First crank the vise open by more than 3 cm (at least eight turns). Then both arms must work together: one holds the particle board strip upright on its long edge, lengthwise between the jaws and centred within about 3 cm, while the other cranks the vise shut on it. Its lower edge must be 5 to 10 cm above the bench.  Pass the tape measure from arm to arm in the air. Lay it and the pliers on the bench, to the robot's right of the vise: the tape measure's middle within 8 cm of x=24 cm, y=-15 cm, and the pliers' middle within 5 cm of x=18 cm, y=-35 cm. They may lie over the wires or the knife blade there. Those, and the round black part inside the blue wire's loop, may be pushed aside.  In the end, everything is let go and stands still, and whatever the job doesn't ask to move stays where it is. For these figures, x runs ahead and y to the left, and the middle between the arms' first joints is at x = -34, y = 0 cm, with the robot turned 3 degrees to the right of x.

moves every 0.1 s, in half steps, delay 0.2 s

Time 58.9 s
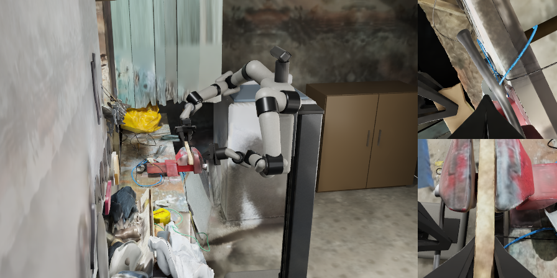C520 R477683712511577437401500484016e534624804 L489701715405526517516589457000e566668633

L515568423496478504500
L517544401495480509500
L519530385494482513500
L520496377496488518500
L519468379500494520500
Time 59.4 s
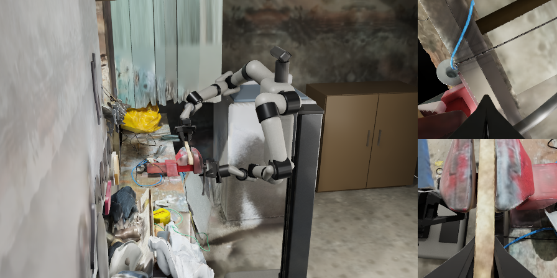C520 R477683712511577437401500484016e534624804 L491714696402519502516589458000e574670632

L513418399502502522500
L509388417500508520500
L498362464500514518500
L490356501498518514500
L489404511501512510500
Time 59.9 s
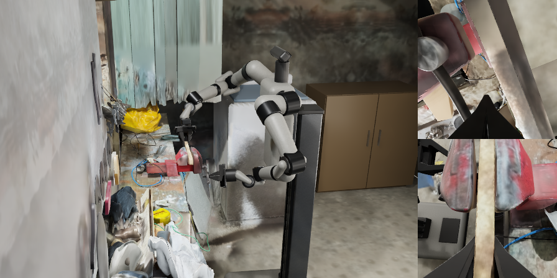C520 R477683712511577437401500484016e534624804 L496700676400506504504592460000e581659619

L492454501499506508500
L496488500
L498494500
L498494502
L498492502
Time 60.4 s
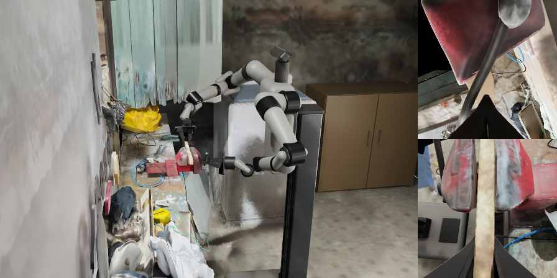C520 R477683712511577437401500484016e534624804 L495685677401502510498592460000e579649613

L498494500
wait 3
L499484512500502500500
L496468522500506500500
L490448551502510498500
L486436575502512498500
